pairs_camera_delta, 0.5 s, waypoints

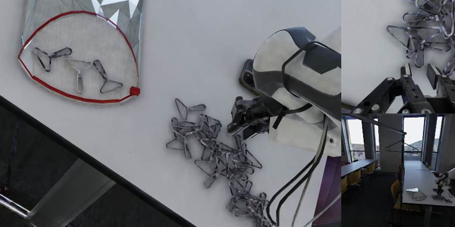R 131 33 955, -47 44 76, -88 -23 -41, 31. Camera 696, 47 -44 -76

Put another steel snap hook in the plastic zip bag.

position x=+0 y=+0 z=+1 rotation rx=+0.1 ry=+0.1 rz=+0.0 grip=-30
